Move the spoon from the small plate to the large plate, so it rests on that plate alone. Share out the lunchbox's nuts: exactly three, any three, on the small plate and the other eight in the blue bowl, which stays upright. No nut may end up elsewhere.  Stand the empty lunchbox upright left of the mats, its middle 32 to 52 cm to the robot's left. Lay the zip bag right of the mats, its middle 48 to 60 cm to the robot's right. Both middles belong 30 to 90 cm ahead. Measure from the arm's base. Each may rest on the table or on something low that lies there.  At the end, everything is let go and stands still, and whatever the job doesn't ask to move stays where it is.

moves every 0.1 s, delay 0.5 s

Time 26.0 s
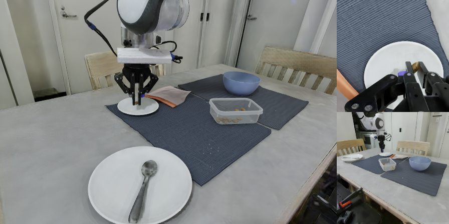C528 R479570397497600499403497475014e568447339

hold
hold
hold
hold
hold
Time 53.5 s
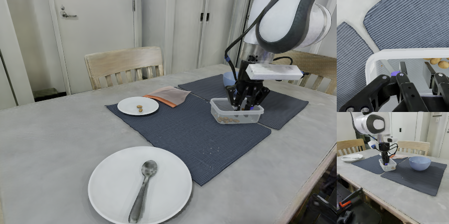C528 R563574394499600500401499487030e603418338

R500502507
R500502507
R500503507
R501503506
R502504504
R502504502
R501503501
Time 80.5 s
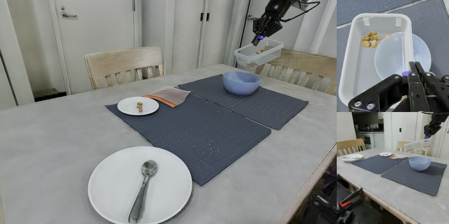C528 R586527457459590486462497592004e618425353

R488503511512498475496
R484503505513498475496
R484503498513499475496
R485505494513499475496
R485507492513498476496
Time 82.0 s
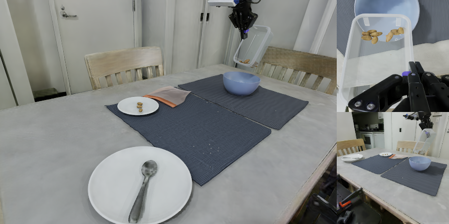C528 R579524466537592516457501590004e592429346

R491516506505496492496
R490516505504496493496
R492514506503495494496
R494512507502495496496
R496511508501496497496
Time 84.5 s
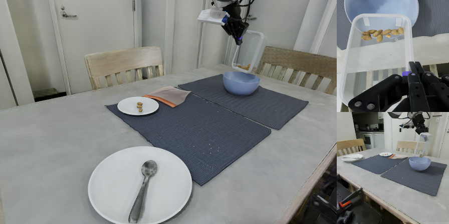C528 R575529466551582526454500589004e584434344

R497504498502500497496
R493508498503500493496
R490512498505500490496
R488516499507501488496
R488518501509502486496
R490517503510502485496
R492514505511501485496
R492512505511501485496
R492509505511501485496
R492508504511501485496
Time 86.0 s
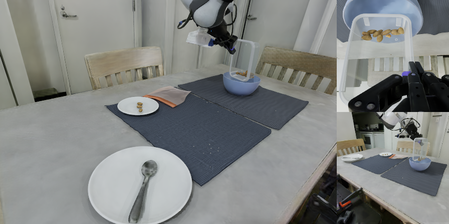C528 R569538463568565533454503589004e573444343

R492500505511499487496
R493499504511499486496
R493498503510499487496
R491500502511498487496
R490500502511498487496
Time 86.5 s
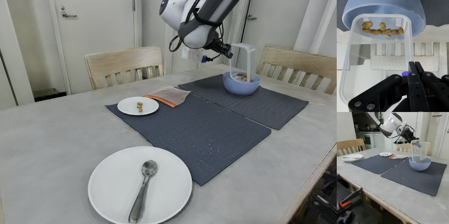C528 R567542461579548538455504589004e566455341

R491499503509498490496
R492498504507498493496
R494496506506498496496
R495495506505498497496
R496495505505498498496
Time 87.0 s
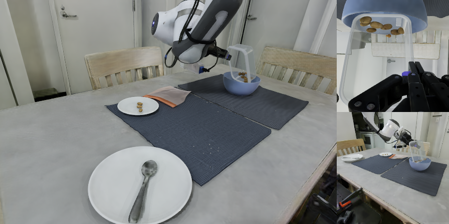C528 R566543459585534541456503590004e562464340

R495496504505498498496
R496498503504498499496
R496500502503498499496
R498501501
R499501502
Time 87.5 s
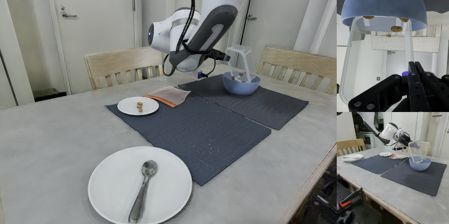C528 R565543459587527542456503590004e560469339

R500501502
R501501502
R500501502
hold
hold
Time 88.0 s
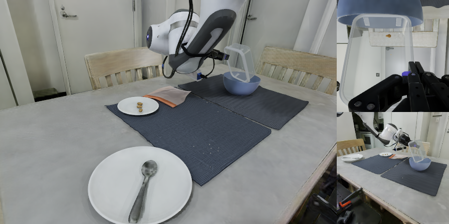C528 R563542460586523544454500589004e559470338

hold
hold
hold
R502501499
R502501499
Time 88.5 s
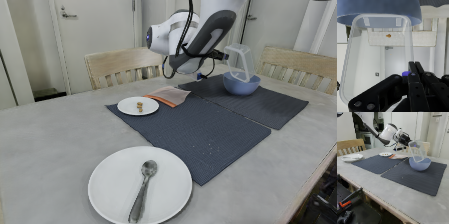C528 R563542460586523545454500589004e559471338

hold
hold
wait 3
R499487499497500504496
R499475499495499507496
R497459496492497512496
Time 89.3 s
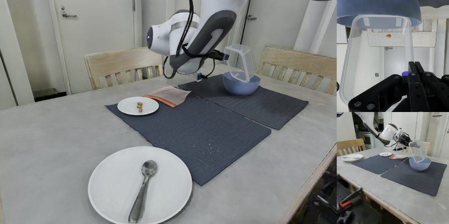C528 R564543461586524545454500589004e559470338

R495447492489495516496
R486454480487495518496
R477467468486495518496
R470485458486495517496
R465499453486495516496
R465505455487495515496
R466505457487496515496
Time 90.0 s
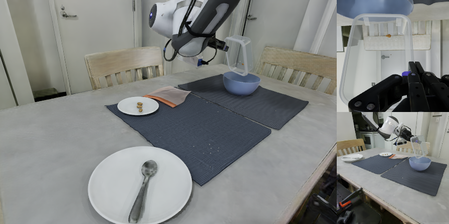C528 R561532463581535547451498587004e562459337

R467503460487496515496
R468501462487496515496
R468500463487496515496
R468500463487496515496
R468501463486496515496
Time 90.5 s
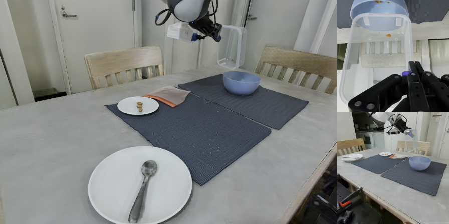C528 R549525451568557546444499583004e567440330

R467503463485495515496
R467504464484495515496
R468505465484495515496
R468505467484496515496
R469505467484496515496
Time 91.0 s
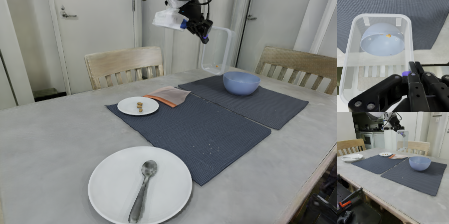C528 R533525438552575541439499579004e572432326

R468505468484495515496
R468506467484495515496
R468506467484495514496
R468506467485495514496
R467507468485495514496
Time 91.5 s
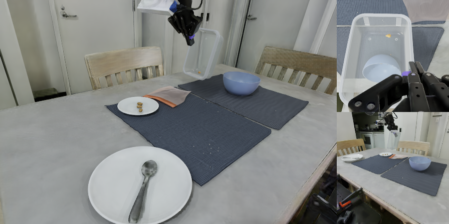C528 R520526426536588531434500575004e576427324

R467509469485496515496
R468512469484496514496
R468514469484496512496
R469516470484496511496
R467517472484496511496
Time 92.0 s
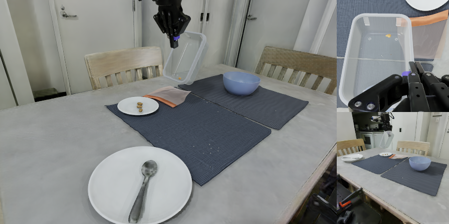C528 R506527413517597517429500570004e579425325

R465520474484496511496
R463522476484496511496
R461523478484496511496
R459524478484496511496
R459524479484496511496
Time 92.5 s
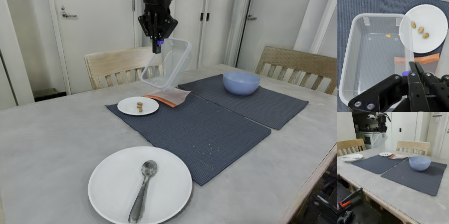C528 R493530400500600500425500566004e580425327

R459524478484496510496
R459524478484496510496
R459523478484496510496
R460523477483496511496
R460523476482496511496
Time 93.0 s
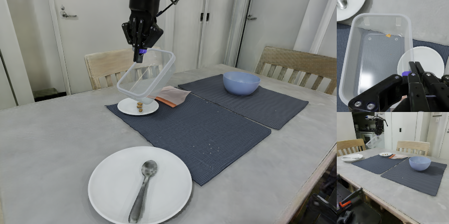C528 R480534388487598482420501561004e578428330

R462523477482496510496
R463526477482496509496
R464529478481496509496
R467529481483496509496
R470531484483496508496
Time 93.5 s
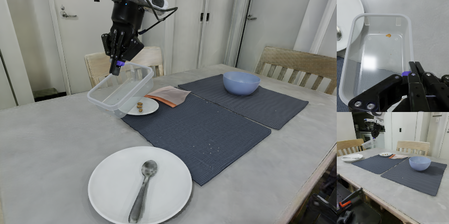C528 R466540377476591466417499556004e574436335

R471533485483496508496
R477535489486497506496
R482537494488498505496
R488539498491499503496
R493538501493500502496
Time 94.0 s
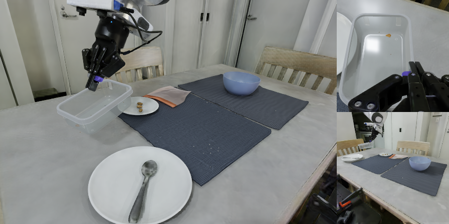C528 R454547366469581450414499551004e569447340

R496532502494500502496
R497527502495500501496
R497522501495500501496
R497519501495500501496
R498516500496500501496
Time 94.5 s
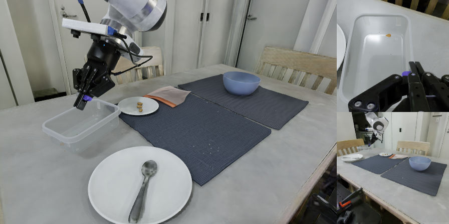C528 R448558362467574442413499549004e565461343

R500514500496500501496
R500512500496500501526
R500511500496500500526
R500510500496500500524
R500510499496500500516
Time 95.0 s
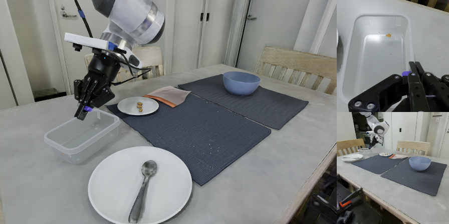C528 R447565362466573441413499549004e564467344

R502502500496500500507
R503494502496500500500
R505480507
R507469510
R510460513
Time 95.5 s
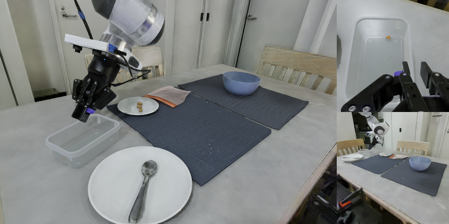C528 R447566362466573441413499549027e564469344

R513454515
R515457514
R515463512499501497500
R514478506499501496500
R513490501499501496500
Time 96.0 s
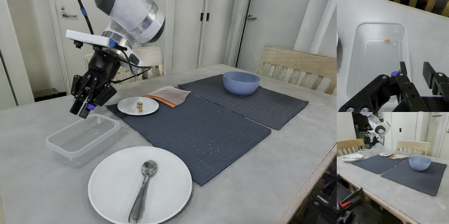C528 R447562364465571438413499549030e564469345

R511499498499501496500
R511502497499501496500
R511502498499501496500
R510501498499501496500
R509499499500501496500
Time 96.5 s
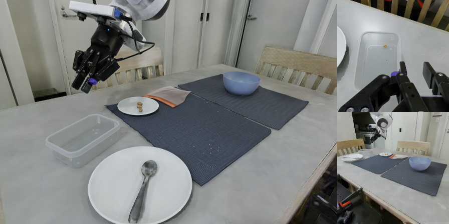C528 R448547369464570438412497548030e567463346

R506498499
R503497498
R501498498
R499500498
R499502499
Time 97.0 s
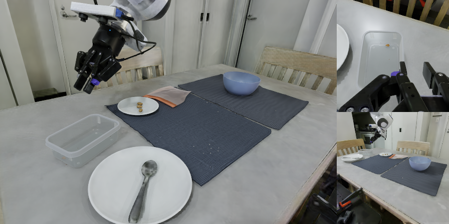C528 R450548369465570438412499548030e567462346

R499502500
R499502501
R498501501
R498501501
R498501501
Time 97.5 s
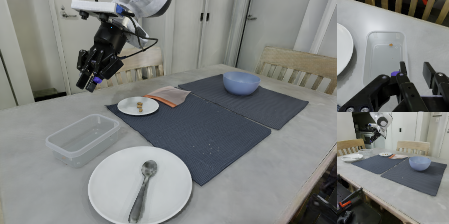C528 R451547368466571438413501549030e567459346

R498501501
R498501501
R501503505500501500500e501502502
R508510515502504496500e502500503
R520519531505509490500e505498505
R534529549509515483500e508494507
R549537565513520478500e512491510
R562538576515524475500e515486511
R572535582517526473500e518482511
R580529584519528473500e519479510
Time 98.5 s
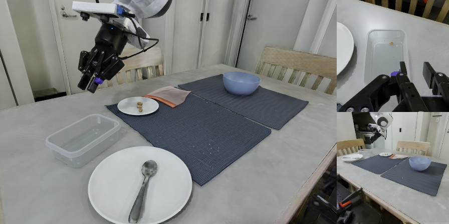C528 R452548370467572439414502550030e568459346

R583523583520529475500e520477509
R584517577520529477500e520476507
R581511569519527480500e520476506
R574507558518524484500e518477505
R563503547516520487500e516480503
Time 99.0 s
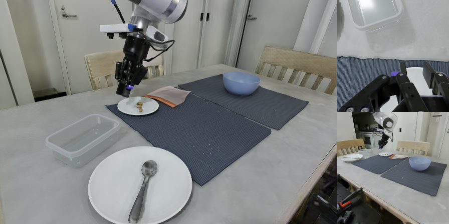C528 R472563397476589461434515574030e571458349

R549500533513515491500e513482501
R532498519509509494500e509486500
R516497507505504497500e506489499
R506497500503501498500
R501497497
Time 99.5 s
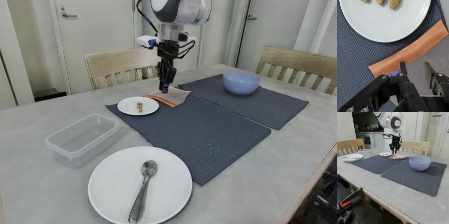C528 R502570428494599490469508595030e578453353

R500498497
R499498497
R499499498
R498499497
R498499497
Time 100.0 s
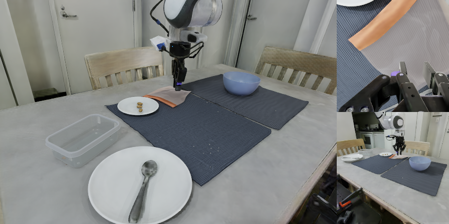C528 R513570436499600498481502598030e580450354

R498499498
hold
hold
hold
hold
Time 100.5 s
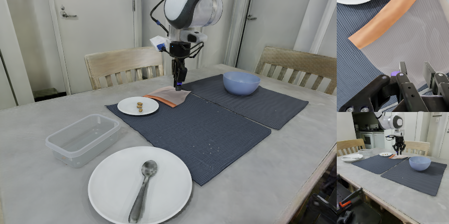C528 R513570436500600500480500598030e580449354

hold
R501506502500500500530
R501512502500500500530
R500516503500500500527
R499518504500500501519
R498517504500500501510
R497515504
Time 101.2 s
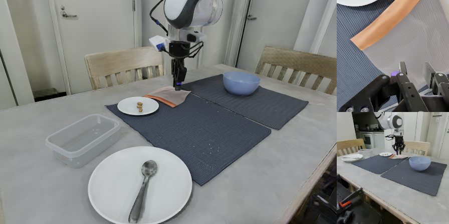C528 R513570435500600500480500598031e581449353

R497513504
R496512504
R497511503
R497510503
R499508502
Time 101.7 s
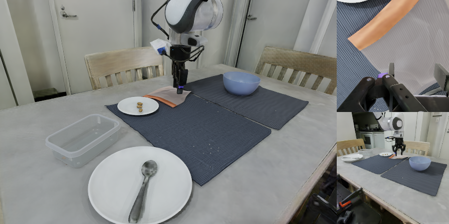C528 R514573435500600500480500598060e580450354

R501506500
R503504499
R505502497
R508501495
R510501492
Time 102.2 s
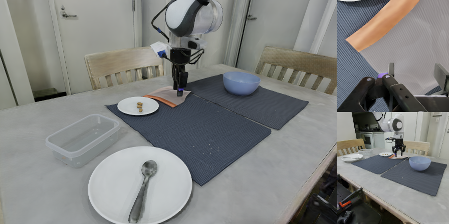C528 R514575435500600500480500598060e580451354

R510501492
R510501492
R510501492
R510501492
R510502492
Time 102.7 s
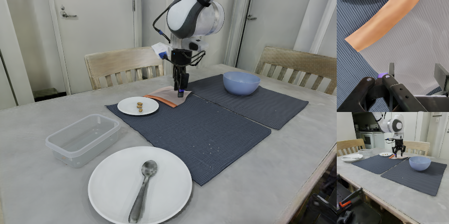C528 R515576434500600501480499598060e581450354

R510502492
R508502494
R506502496
R504502497
R503502498
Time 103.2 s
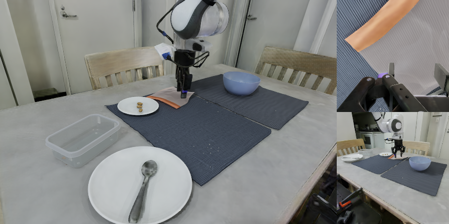C528 R518576432500600501481499598060e582447353

R503502499
R502502499
R502502500
R501502500
hold
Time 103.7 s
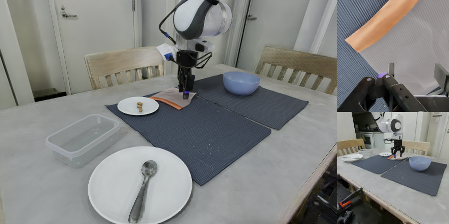C528 R519576431500600500481500598060e582446353

hold
hold
hold
R503501498
R505501496
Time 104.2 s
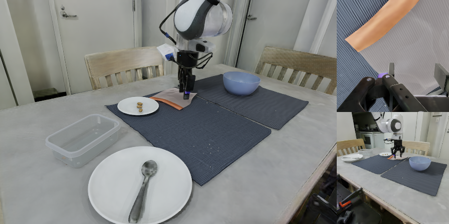C528 R520576431500600500480500598060e583446353

R508501493
R510500490
R514500487
R517500484
R519500482
R520500480
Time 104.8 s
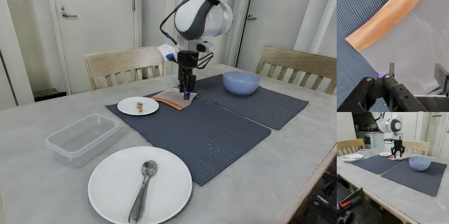C528 R520576431500600500480500598060e583445353

R520500479
R520500479
R520500478
R519500478
R519500478500499499500
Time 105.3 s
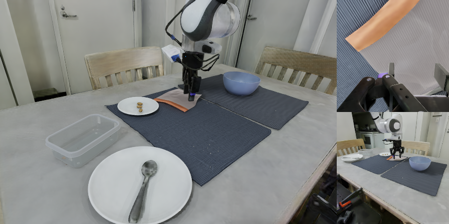C528 R525576427499600500480500598060e585441351

R518500478
R518500478500497499500
R517500478500495499500
R517500478500494499500
R516500478500494500500
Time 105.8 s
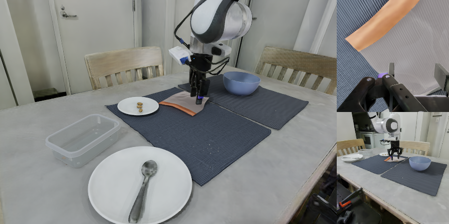C528 R531576421499600500479500598060e587436349

R516500478500494500500
R516500478500495500500
R516500478500495499500
R516500479500494499500
R516500479500494499500
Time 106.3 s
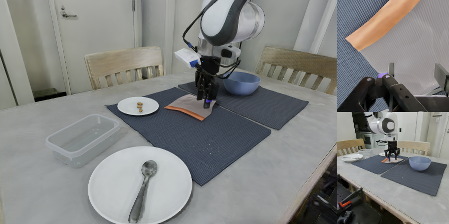C528 R536576413500600500475500597060e590431346

R516500479500494500500
R517500480500494500500
R517500481499494500500
R518501481499494499500
R518501482500494499500
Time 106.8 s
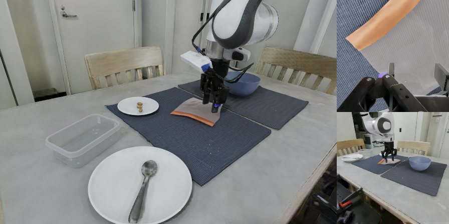C528 R541576406500600500467500595060e592427343

R518501482500494499500
R517501481500494499500
R518501481500494500500
R518501482500494500500
R518501482500494500500
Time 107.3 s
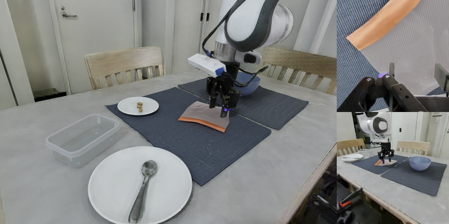C528 R546576399499600500460500591060e595423341

R518500482500494499500
R518500482500494499500
R518501482500494499500
R518501483500494499500
R518501483499494499500
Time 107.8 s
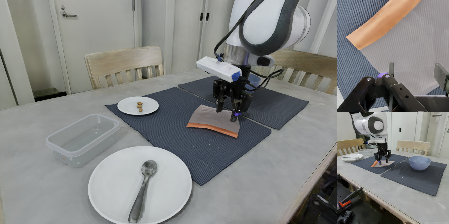C528 R552576392499600500452500588060e598420338

R517501484499494499500
R517501485500495500500
R515501487500495500500
R514500488500496500500
R510493493
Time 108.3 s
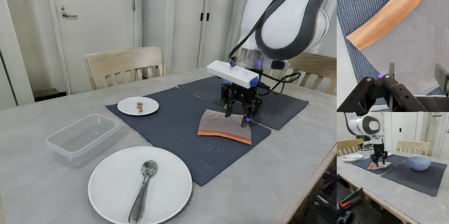C528 R557576385500600500445500583060e600417336

R506485497
R497481498
R489478498500502499500
R476480494500504499500
R466484489500506499500
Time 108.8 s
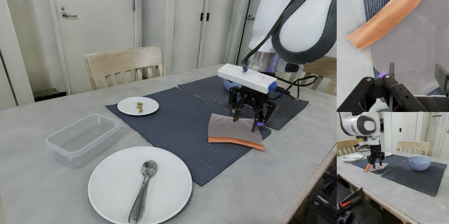C528 R562576379499600500439500579060e603415334

R458488485500507499500
R453491483500508499500
R451493484500509499500
R452494487500509499500
R463496494500507499500
